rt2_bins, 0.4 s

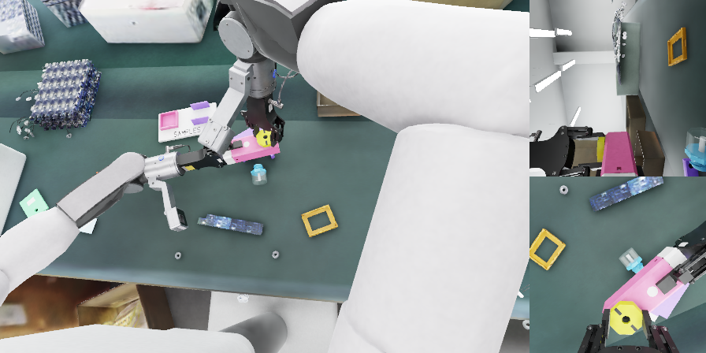R 446 -79 163, -15 8 -99, 53 85 -1, 37. L 430 -13 127, 22 -98 0, 1 0 -100, 40. Camera 152 -204 737, 33 19 -92, 6 -98 -18

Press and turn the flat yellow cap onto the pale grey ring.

0 128 128 128 127 128 98 165 128 129 127 128 128 128 154
